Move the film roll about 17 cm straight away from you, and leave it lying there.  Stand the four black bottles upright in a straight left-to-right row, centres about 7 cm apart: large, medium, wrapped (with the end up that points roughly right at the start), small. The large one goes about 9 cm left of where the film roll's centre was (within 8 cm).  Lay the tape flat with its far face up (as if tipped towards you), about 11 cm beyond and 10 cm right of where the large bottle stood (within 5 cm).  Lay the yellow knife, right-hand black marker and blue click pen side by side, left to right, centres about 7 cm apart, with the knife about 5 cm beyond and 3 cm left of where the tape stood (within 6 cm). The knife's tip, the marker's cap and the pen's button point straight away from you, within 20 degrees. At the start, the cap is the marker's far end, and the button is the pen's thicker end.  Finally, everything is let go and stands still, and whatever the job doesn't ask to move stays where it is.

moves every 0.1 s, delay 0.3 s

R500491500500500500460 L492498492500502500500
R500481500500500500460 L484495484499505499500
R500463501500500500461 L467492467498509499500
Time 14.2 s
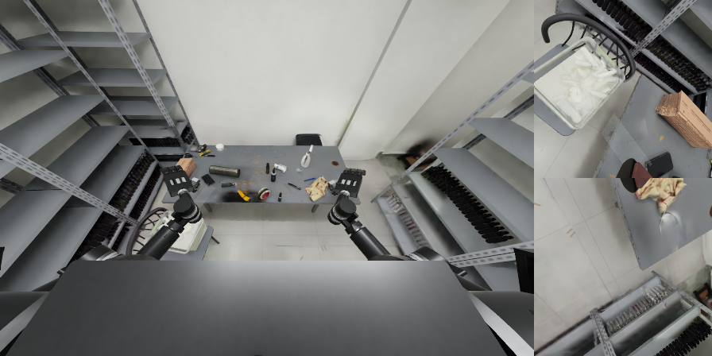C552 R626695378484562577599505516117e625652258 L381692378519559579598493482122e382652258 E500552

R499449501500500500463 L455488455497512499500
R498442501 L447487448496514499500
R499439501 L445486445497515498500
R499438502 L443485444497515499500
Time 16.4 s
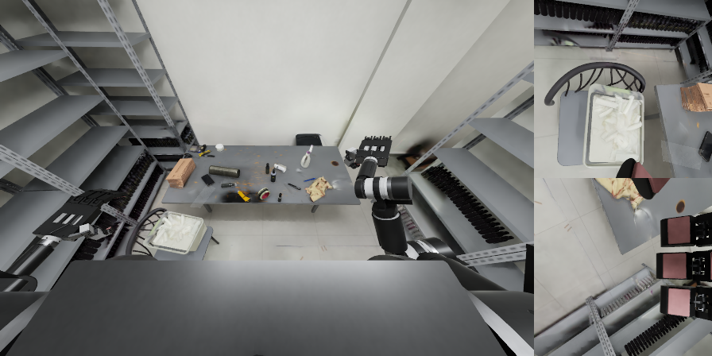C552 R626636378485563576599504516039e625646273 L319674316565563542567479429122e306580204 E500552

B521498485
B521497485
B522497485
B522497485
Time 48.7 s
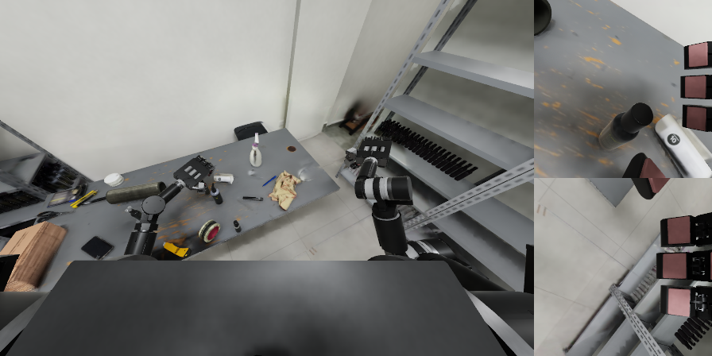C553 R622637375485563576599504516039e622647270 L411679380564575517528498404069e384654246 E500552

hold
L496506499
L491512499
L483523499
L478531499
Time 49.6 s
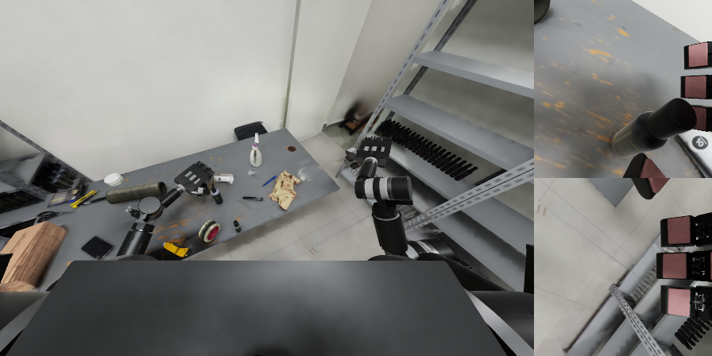C553 R622637375485563576599504516039e622647270 L405691380564575516527498404069e373653247 E500552

L500504502
hold
hold
hold
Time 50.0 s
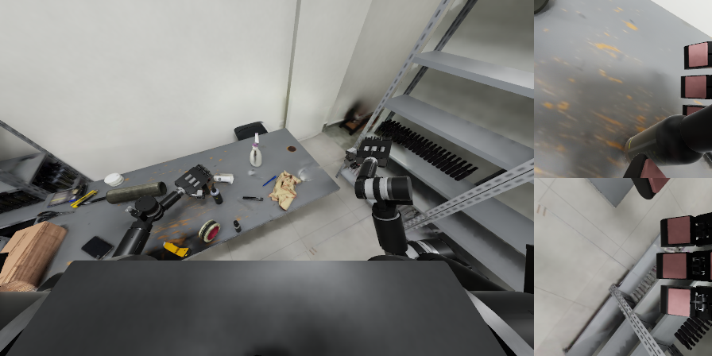C553 R622637375485563576599504516039e622647270 L402698381564575516527497404069e369652248 E500552

L500500500500499500460
L500500501500499500460
L500501502
L499501503
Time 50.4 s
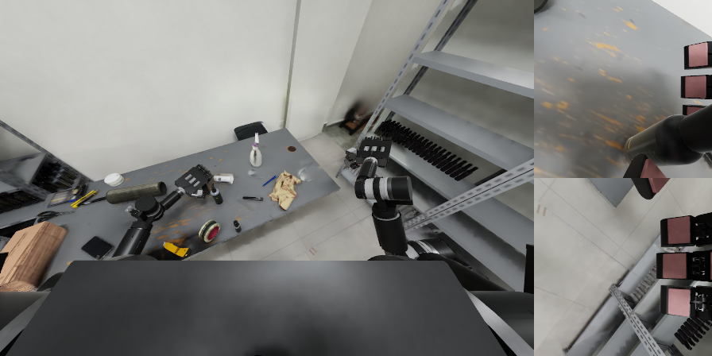C553 R622637375485563576599504516039e622647270 L402698381564575516527497404050e369652248 E500552

L499500503
L500500502
hold
hold
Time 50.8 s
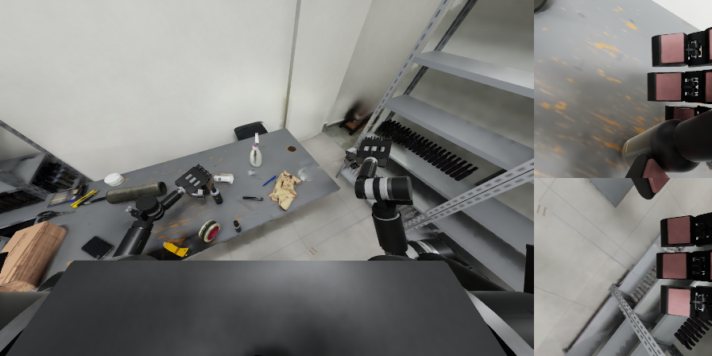C553 R622637375485563576599504516039e622647270 L402698382564575516527497404029e370652249 E500552

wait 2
L493494497
L486489493500499500500
L471479486500498501500
L461470480
L454467478500498501500
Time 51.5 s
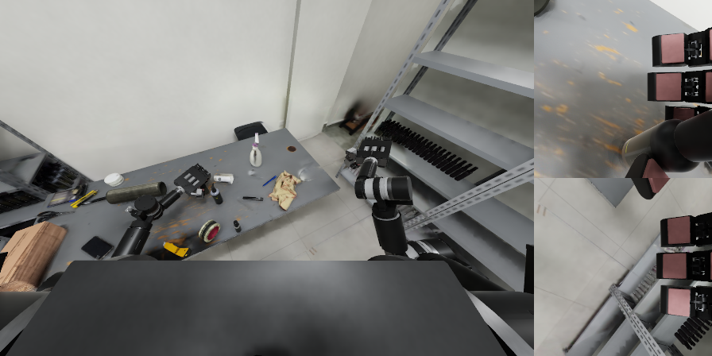C553 R622637375485563576599504516039e622647270 L400696382564575516528497404029e368652248 E500552

L452467477500497501500
L450471475501497501500
L448476473500497501500
L446481472500497501500
